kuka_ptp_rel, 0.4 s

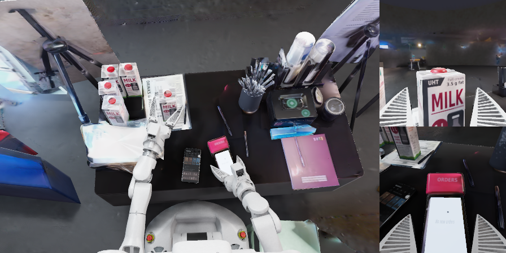R joints -86 -12 -5 -148 2 -60 8, 421 -135 32, 73 24 -64, 32 -95 0, 113. L joints 58 3 5 -98 -1 -1 -13, 666 108 158, 95 -31 1, -31 -95 -2, 118. Camera 27 20 1324, 41 0 -91, -3 -100 -1

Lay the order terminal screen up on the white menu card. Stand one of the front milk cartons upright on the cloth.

R: PTP_REL {A1 1.31, A2 -0.09, A3 -0.84, A4 1.54, A5 -0.31, A6 -0.12, A7 -0.41}
R: GRIP(112.7)
L: PTP_REL {A1 -1.68, A2 -0.37, A3 0.33, A4 1.86, A5 0.24, A6 -0.14, A7 0.21}
